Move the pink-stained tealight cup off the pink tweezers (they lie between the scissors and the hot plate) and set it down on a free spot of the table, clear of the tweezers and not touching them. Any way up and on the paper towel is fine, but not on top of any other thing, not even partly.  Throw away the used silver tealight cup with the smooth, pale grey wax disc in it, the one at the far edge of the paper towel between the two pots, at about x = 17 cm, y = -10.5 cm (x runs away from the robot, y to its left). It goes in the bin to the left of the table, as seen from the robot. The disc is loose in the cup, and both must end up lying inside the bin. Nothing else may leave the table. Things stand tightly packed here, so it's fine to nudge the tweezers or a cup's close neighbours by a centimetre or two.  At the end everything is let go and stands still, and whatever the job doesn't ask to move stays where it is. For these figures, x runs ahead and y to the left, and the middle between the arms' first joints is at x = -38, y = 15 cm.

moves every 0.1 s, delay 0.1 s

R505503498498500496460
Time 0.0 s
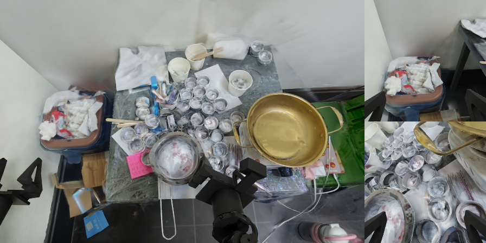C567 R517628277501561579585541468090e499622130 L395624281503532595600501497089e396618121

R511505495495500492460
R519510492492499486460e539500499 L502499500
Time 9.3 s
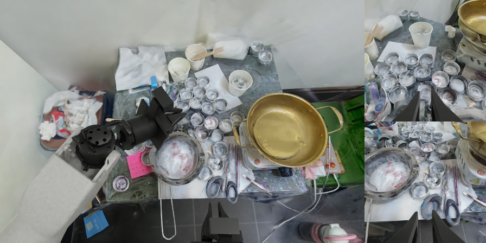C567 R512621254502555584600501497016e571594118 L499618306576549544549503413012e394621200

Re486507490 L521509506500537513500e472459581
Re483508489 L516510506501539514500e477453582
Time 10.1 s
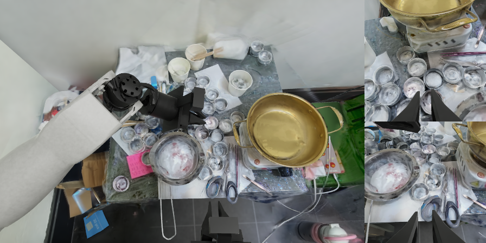C567 R512620255502554584600500498016e566597116 L509625304577564491484506402012e391602233

L497513506503546517500e540443557
L498511505503543516500e547446549
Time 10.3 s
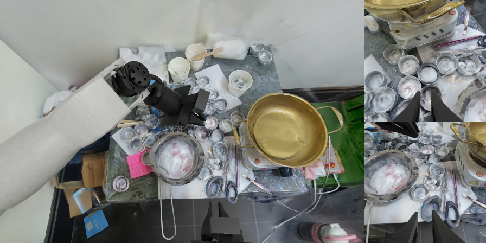C567 R512620255502554584600501497016e564598115 L509628303569569477463505407012e394596240

L500509505503536514500e545454538
Re490504494 L502508505503528511500e541463527
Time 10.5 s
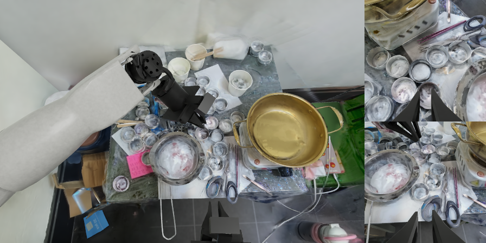C567 R512620255502554584600501497016e564598115 L509631302556574463442503418012e401589247

Re490504494 L507506503502515506500e528478514
L510506498501505501500
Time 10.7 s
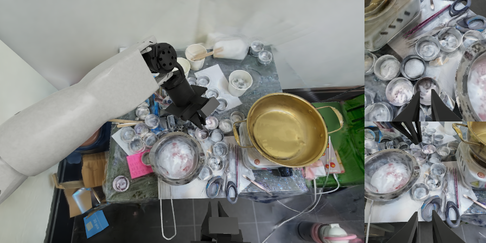C567 R512620255502554584600500497016e563598114 L510633303542579455427500431012e409582252

L506509495
L501512496
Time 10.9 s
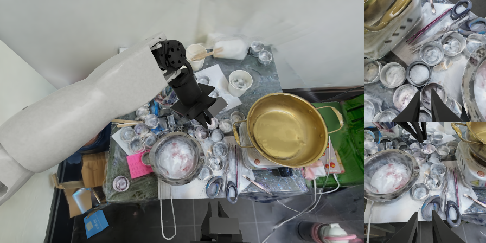C567 R512621254502554584600501497016e562599113 L512633302543579455427501432012e411581252

L501509497
L502505498e498496503
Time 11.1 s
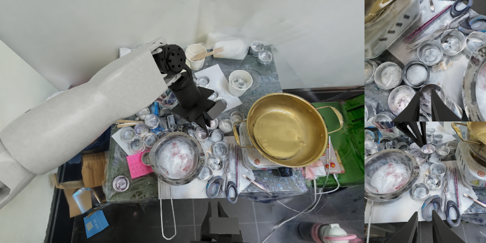C567 R512621254502554584600501497016e562599113 L512635302542579455427500431012e411581252

L502503498e498495504
Re495502497
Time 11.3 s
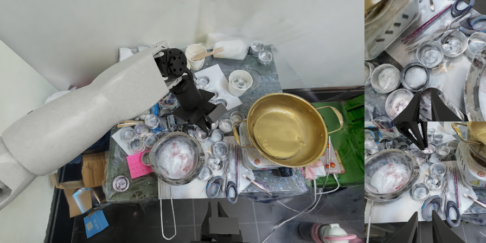C567 R512620255502554584600501497016e562599113 L513638299542578454427499432012e411581252

Re495502497 L498496505
L498497504
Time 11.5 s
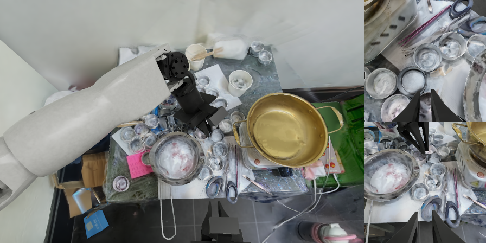C567 R512620255502554584600500497016e561599113 L513637300542578454427499432012e411581252

L498499503
L498500502
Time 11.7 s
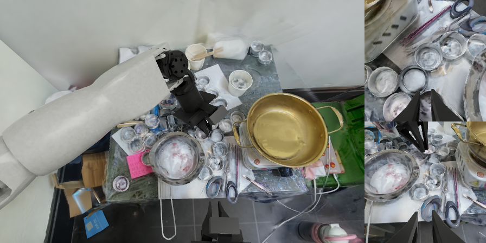C567 R512620255502554584600500497016e561599113 L513637300542578454427499432012e411581252

hold
hold
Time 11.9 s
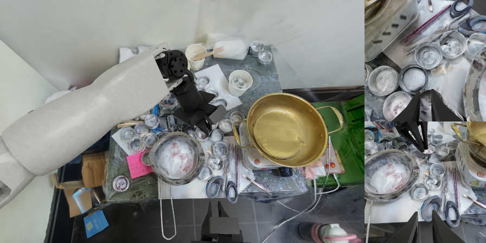C567 R512620255502554584600500497016e561599113 L513637300542578454427499432012e411581252

hold
hold
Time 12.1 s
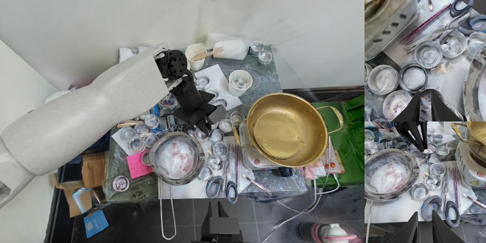C567 R512620255502554584600500497016e561599113 L513637300542578454427499432012e411581252

hold
L505504496
L510509491
L512512488
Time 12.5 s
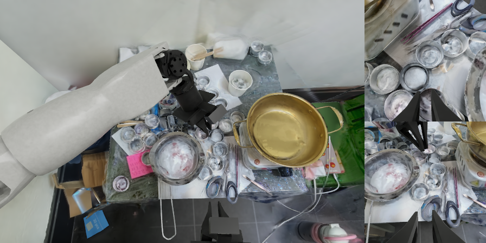C567 R512620254502554584600500497016e561599113 L513637301543579455427500431012e411581252

L512513487
L509513488
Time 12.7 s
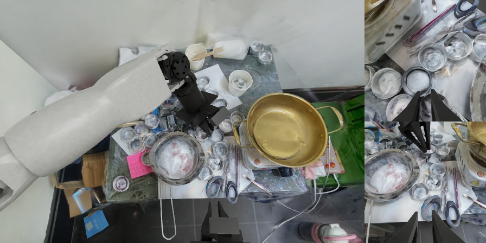C567 R512620255502554584600500497016e560599113 L515638300543579456427501431012e412581252

L506511491
L505507494e501498501
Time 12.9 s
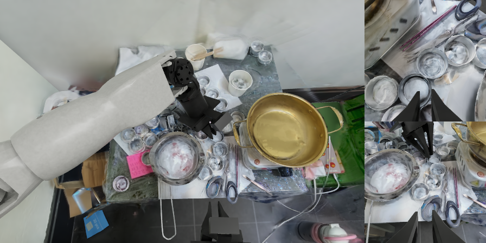C567 R512620255502554584600500497016e560599113 L516640298543579455427501432012e413582251

L504505495e500497502
L502503496500500501495
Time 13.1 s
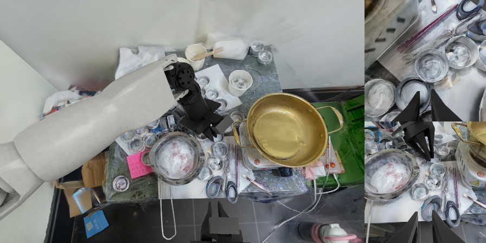C567 R512620255502554584600500497016e560599113 L517644295542579454427499432012e413582251

L501498501500499500495
L501499500500500500495
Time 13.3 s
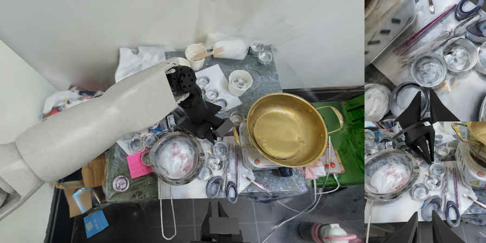C567 R512620255502554584600500497016e560599113 L517643296542579455427500432005e413582251

L501500500500500500495
hold
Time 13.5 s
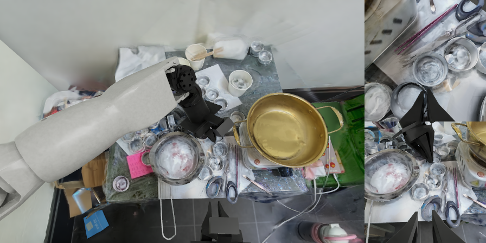C567 R512620255502554584600500497016e560599113 L517643296542579455427500432003e413582251

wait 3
L500492499500500500506
L500484499
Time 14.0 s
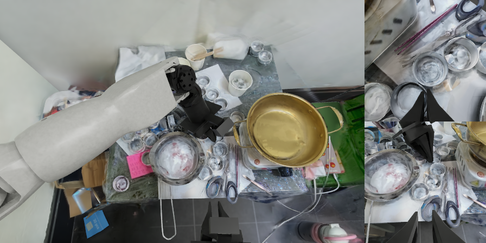C567 R512620255502554584600500497016e560599113 L517643296542579455427500431003e413582251

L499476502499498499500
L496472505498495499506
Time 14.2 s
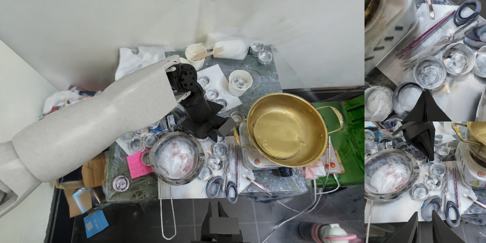C567 R512620255502554584600500497016e560599113 L518640295542579455427500431000e412582251

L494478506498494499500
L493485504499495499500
